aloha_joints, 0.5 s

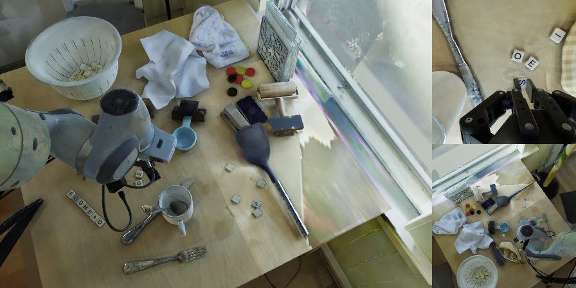R joints 16 31 -4 -123 3 155 30, 552 121 38, 1 1 -100, 33 94 1, 17. Camera 393 -240 897, 35 29 -89, 65 -76 1
[0.275, 0.545, -0.064, -2.155, 0.057, 2.711, 0.528, 0.19]

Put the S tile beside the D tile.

[0.452, 0.295, -0.194, -2.561, 0.153, 2.844, 1.106, 0.07]
